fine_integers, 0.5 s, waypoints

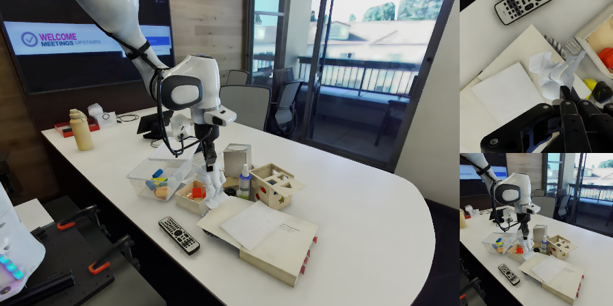R 522 -111 262, 5 3 -100, 57 82 6, 2. Camera 38 -600 645, 69 58 -43, 64 -77 -1
52167,-11062,26152,9240,29603,760,208

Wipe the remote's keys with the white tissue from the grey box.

44679,-13948,21319,5408,30605,436,5
